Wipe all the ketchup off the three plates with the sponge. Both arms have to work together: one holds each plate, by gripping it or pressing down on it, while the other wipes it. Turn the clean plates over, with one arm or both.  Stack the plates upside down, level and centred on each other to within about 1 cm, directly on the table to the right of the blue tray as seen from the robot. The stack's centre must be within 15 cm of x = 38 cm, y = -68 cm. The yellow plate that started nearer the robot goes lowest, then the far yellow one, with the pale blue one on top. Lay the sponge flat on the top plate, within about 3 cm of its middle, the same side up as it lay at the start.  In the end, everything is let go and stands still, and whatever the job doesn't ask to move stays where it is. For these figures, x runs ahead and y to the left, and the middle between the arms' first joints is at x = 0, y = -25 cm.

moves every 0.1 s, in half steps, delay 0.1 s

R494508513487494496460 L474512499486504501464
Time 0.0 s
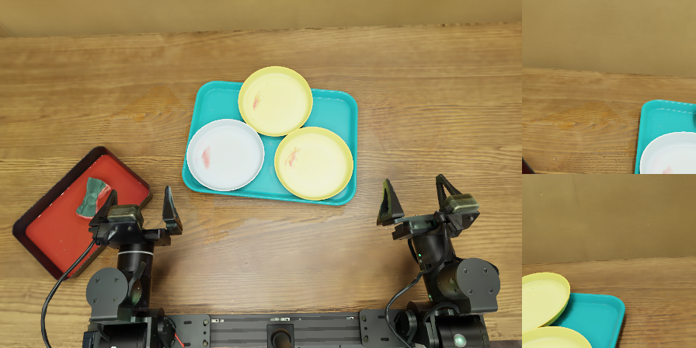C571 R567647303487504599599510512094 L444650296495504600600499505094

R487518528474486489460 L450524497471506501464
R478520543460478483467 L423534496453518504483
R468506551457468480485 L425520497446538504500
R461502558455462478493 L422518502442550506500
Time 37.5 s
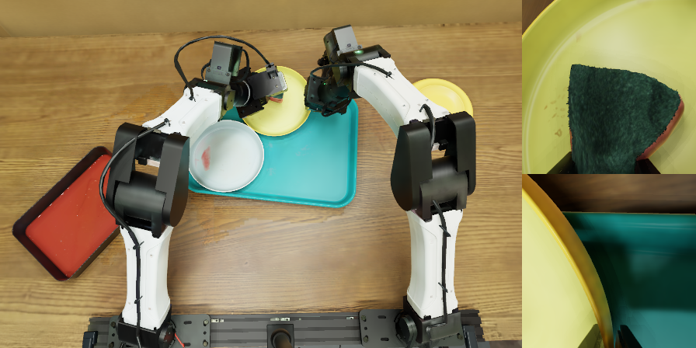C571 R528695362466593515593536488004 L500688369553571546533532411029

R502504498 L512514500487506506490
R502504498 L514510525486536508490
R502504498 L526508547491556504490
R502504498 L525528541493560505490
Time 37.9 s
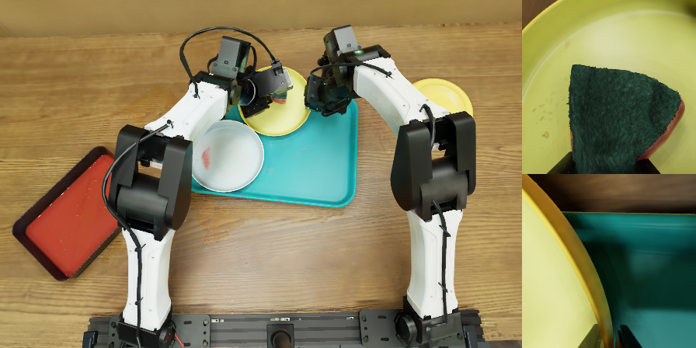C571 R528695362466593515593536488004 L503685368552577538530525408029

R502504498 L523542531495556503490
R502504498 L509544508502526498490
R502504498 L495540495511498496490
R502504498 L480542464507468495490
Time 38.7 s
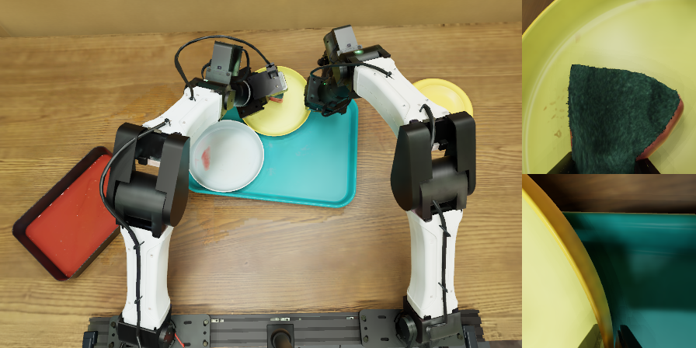C571 R528695362466593515593536488004 L500688369553571546533532411029

L511516504485512505490
R500504498 L507490516491520504490
R502504498 L515472519500520502490
L497452504496518501490
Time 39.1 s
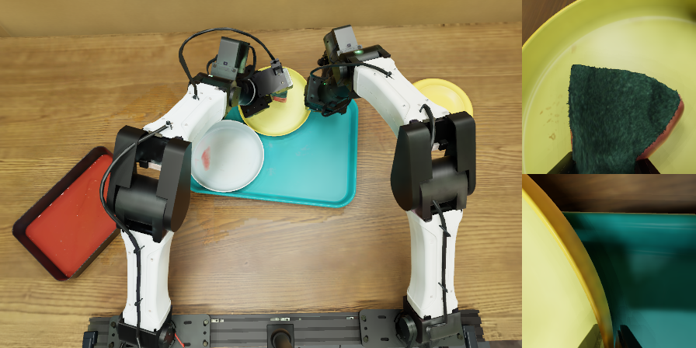C571 R528695362466593515593536488004 L502684368552575542533528410028

L487420504496520501490
L438420529504516501490
L395428554511512498490
L366456557508508499490
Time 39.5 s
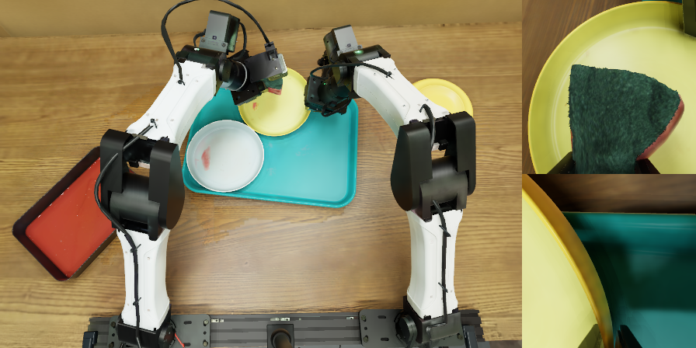C571 R528695362466593515593536488004 L496672368553577535527523407028

L359478558506508499490
L396510544502512500490
L429532532500514500490
L470540519498514500490
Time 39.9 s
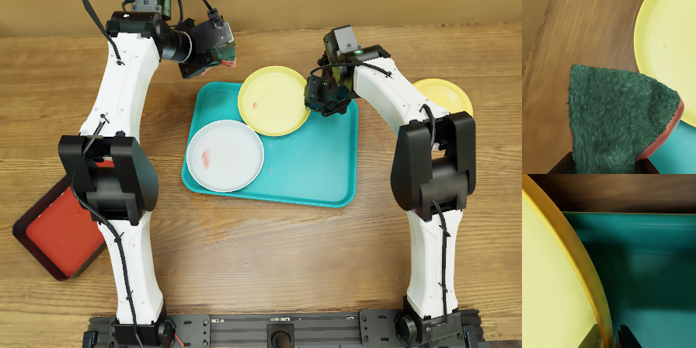C571 R528695362466593515593536488004 L471661377552576539530527409028

L500538512498512500490
L513538506498510498490
L514540502496508499490
L514544502494508499490
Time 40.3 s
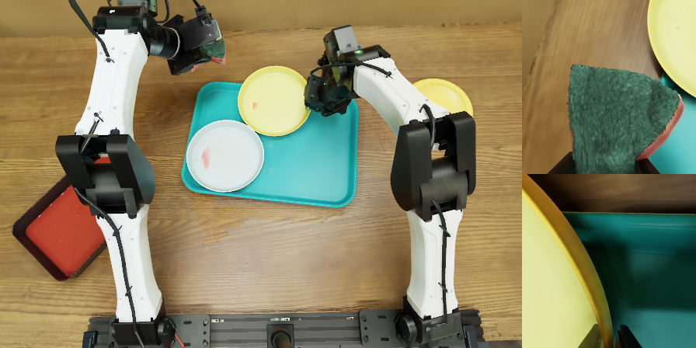C571 R528695362466593515593536488004 L467660378553575540528529408028

L512544502494506499490
L512540502494506499490
L510526500496504499490
L508508499
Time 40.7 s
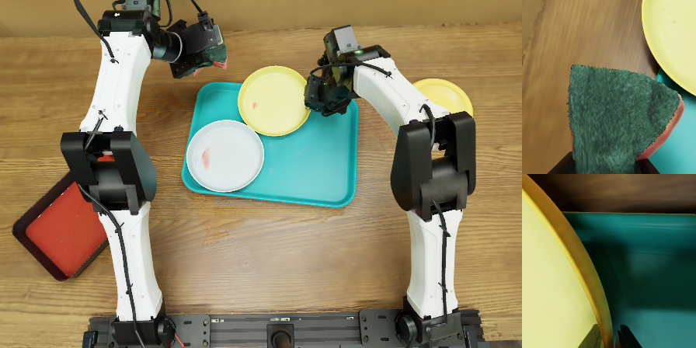C571 R528695362466593515593536488004 L468665379554576537526526407028

L508496499
L504494501
L502494500
L500494502
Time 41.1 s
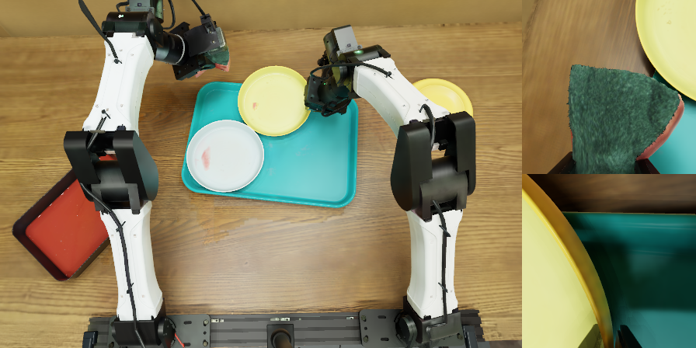C571 R528695362466593515593536488004 L469666378555576536525526407028

L498496502
L498496502
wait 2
L516504493
L533510486498502500490
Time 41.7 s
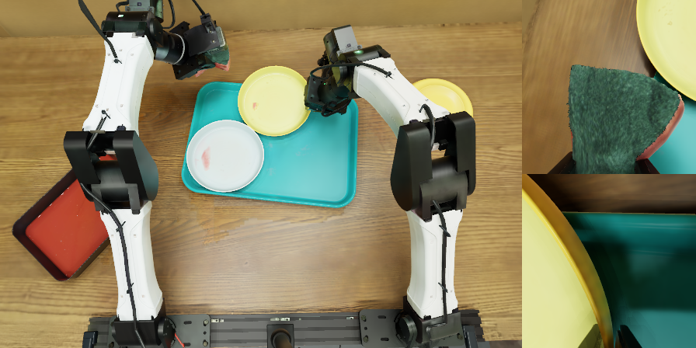C571 R528695362466593515593536488004 L469666379555575536525527407028

L561524464494504501490
L582518454494504501490
L591510447494502501490
L590500449496500501490
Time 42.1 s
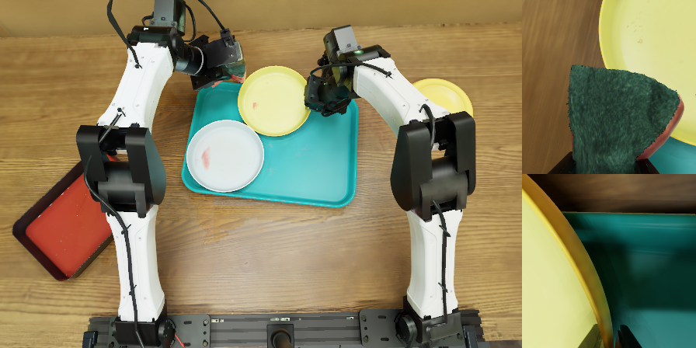C571 R528695362466593515593536488004 L480674375557576531520524405028

L584502450496498501490
L578510451495496503490
L555530463495494503490
L537544476495494503490
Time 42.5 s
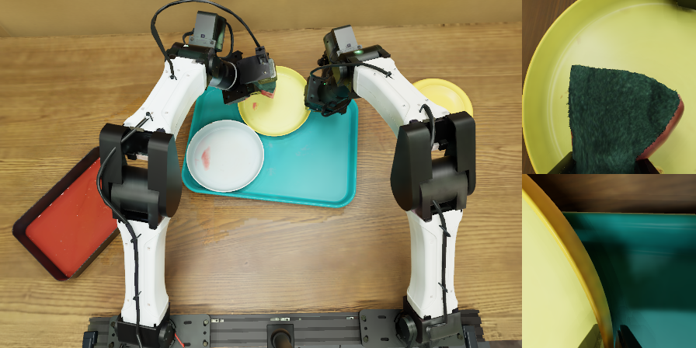C571 R528695362466593515593536488004 L497679368559576527515523404028

L508550489495492503490
L492556499495490505490
L485560505490502508490
L482564509486516510490
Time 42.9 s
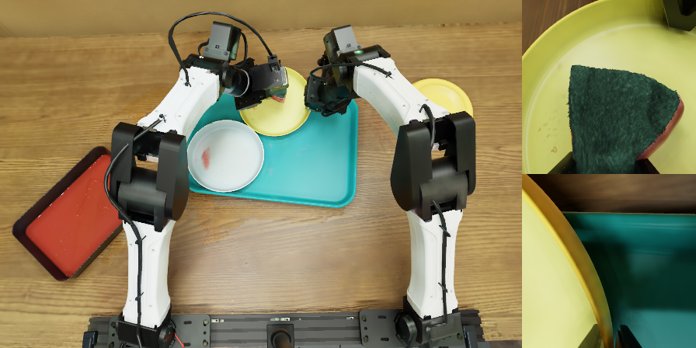C571 R528695362466593515593536488004 L502683367559575528515524404028

L491548519488528510490
L503520527495536507490
L493504517506512501490
L480512500515486495490
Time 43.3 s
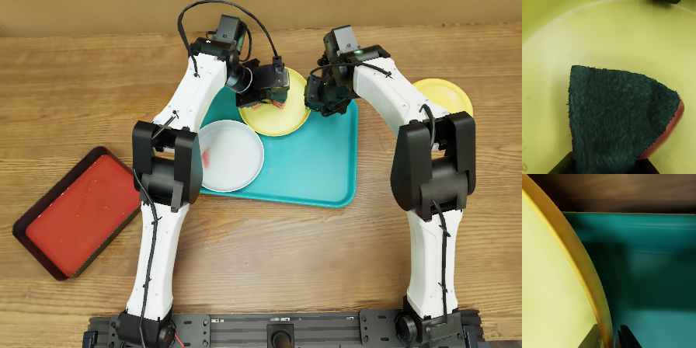C571 R528695362466593515593536488004 L503688369558580514502516401028

L470518462507458495490
L466514441500438498490
L475518438492434501490
L486520445487438502490
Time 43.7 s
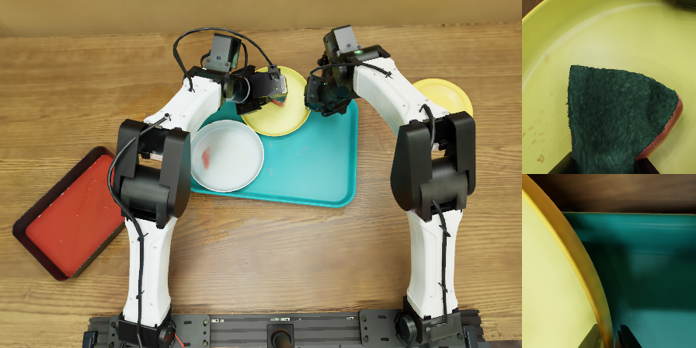C571 R528695362466593515593536488004 L502689368560572534517530406028

L493516472483470503490
L487512494481500507490
L482504521482528509490
L492502545488550508490
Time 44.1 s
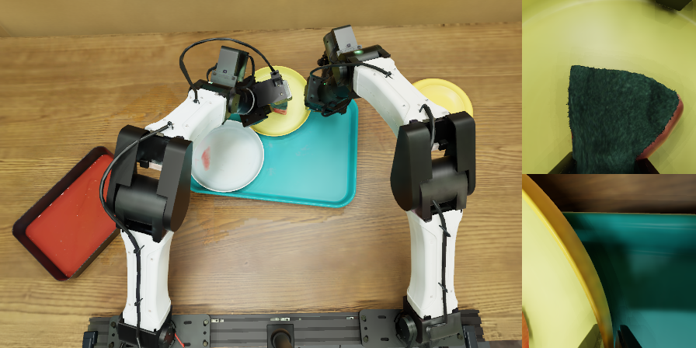C571 R528695362466593515593536488004 L503689363555577533526521406028

L489504549497552506490
L492506543504550503490
L487510516508520499490
L480514496515490495490
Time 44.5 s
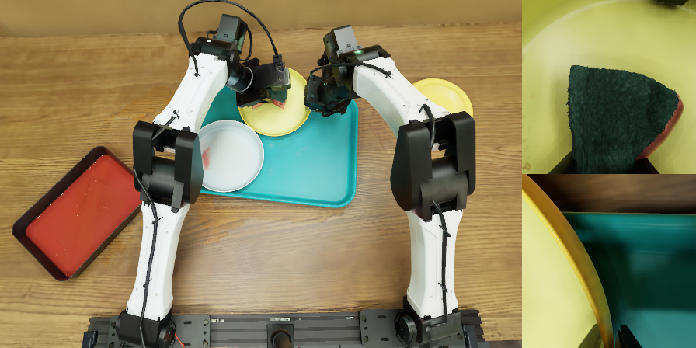C571 R528695362466593515593536488004 L503688369558580514503515401028

L472518464511460496490
L466516441501440496490
L473518438490436498490
L486522445487438502490
